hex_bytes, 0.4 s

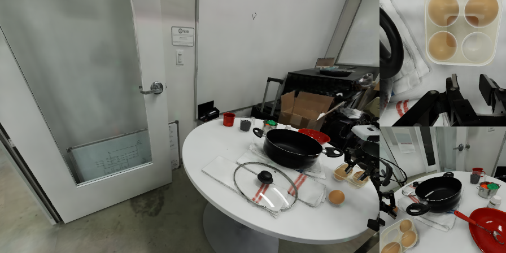R 652 438 439, -4 100 7, 48 8 -87, 30. Camera 516, 0 46 89, 100 -1 0

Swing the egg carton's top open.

7FB80888F800800800A58
